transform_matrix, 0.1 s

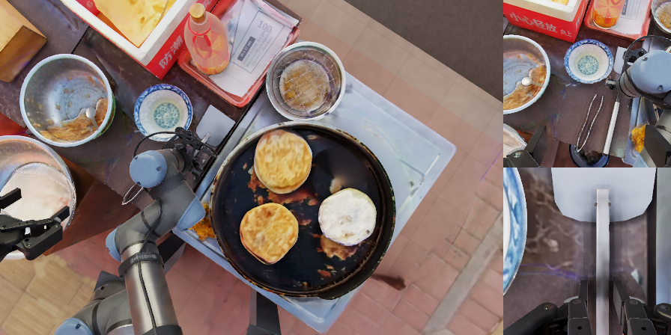R 516 178 19, 13 -4 -99, -29 -96 0, 26. L 375 309 427, 47 -2 -88, 0 -100 2, 88. Camera 557 -31 953, -1 2 -100, 33 -94 -2
right matrix: 0.948 -0.288 0.134 0.516 -0.285 -0.958 -0.037 0.178 0.139 -0.003 -0.990 0.019; gripper: 0.026
left matrix: 0.880 -0.004 0.475 0.375 0.004 -1.000 -0.017 0.309 0.475 0.017 -0.880 0.427; gripper: 0.088

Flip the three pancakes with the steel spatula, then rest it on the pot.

right matrix: 0.948 -0.288 0.134 0.516 -0.286 -0.958 -0.038 0.176 0.139 -0.003 -0.990 0.014; gripper: 0.000
